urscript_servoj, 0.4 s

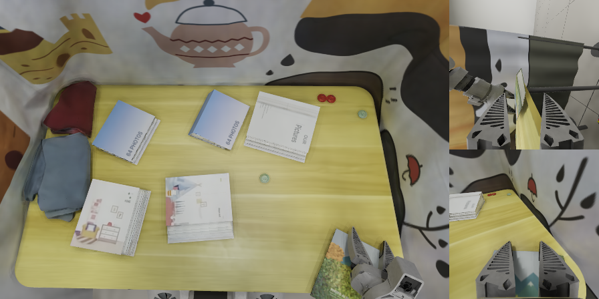R joints -125 7 27 -159 30 -59 -14, 299 -403 26, 67 -26 -70, -40 -92 -4, 74. L joints 74 45 76 -119 83 1 5, 130 -236 18, 21 -95 -21, -7 20 -98, 94. Camera 278 -47 780, 33 2 -94, 2 -100 -2
servoj([-2.1797, 0.1299, 0.4749, -2.7731, 0.5316, -1.0211, -0.2385]) # right
rq_move(98) # right
servoj([1.2991, 0.7922, 1.3284, -2.0706, 1.4478, 0.0106, 0.0811]) # left
rq_move(55) # left

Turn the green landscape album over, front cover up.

servoj([-2.2458, 0.1212, 0.4626, -2.7825, 0.5723, -0.9688, -0.2793]) # right
rq_move(96) # right
rq_move(53) # left
